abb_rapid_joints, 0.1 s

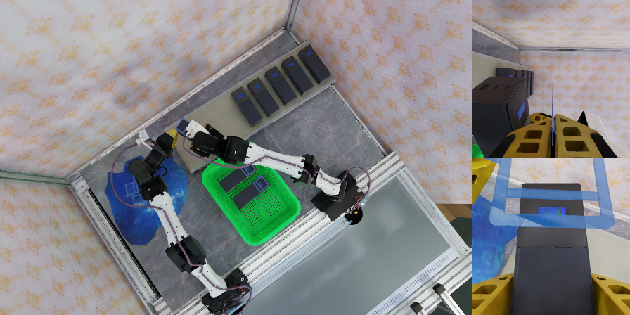R joints 34 130 133 -54 13 13, 504 -16 207, 63 16 -76, 26 -97 2, 55. L joints -7 135 114 17 64 -87, 565 42 258, 26 -96 -4, 2 -4 100, 1. Camera 241 35 1424, 10 -9 -99, -66 -75 0
T_ROB_R: MoveAbsJ [34.0,129.8,133.3,-54.4,13.0,13.0], vmax, fine, tool0;
T_ROB_R: g_MoveTo 55.0;
T_ROB_L: MoveAbsJ [-7.4,135.1,114.3,17.1,63.9,-87.2], vmax, fine, tool0;
T_ROB_L: g_MoveTo 1.0;

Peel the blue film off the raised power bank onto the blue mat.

T_ROB_R: MoveAbsJ [33.9,130.4,134.3,-55.2,12.9,12.9], vmax, fine, tool0;
T_ROB_R: g_MoveTo 13.7;
T_ROB_L: MoveAbsJ [-7.4,135.1,114.0,16.6,63.8,-87.1], vmax, fine, tool0;
T_ROB_L: g_MoveTo 0.0;
